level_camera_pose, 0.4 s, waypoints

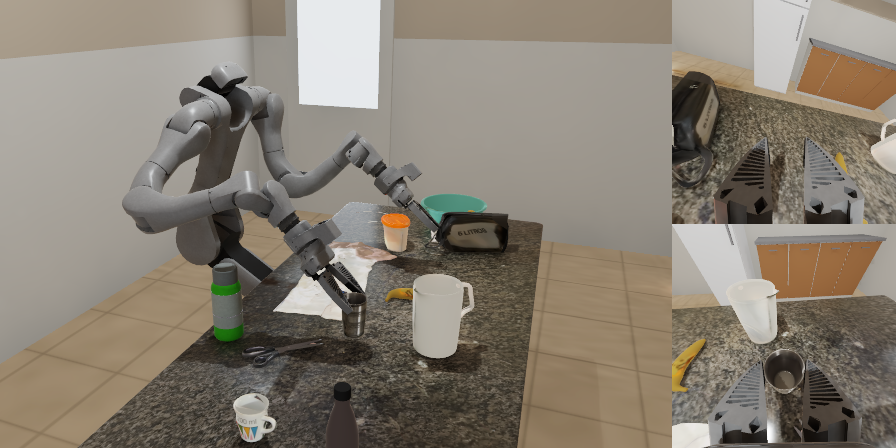R 45 699 1354, 64 71 -29, -42 0 -91, 73. L 313 665 1802, 69 64 -34, -25 -23 -94, 63. Camera 829, 0 34 94, 100 0 0
R511675588564571471458500409073 L578666700569564466475477406063

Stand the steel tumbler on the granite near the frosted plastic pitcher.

R537674616569571486479500402069 L591661735576559473495464407069
